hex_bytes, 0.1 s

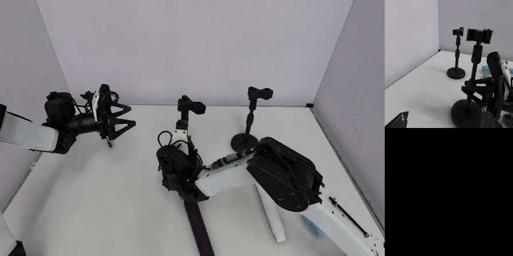R -18 558 595, 17 7 98, -98 2 17, 24. L -190 463 596, 93 6 36, 36 -2 -93, 79. Camera 680, 0 65 76, 100 -1 0

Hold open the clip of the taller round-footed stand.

7FE7FB801800800800FFF8D17FA8CD7107FC81C29A
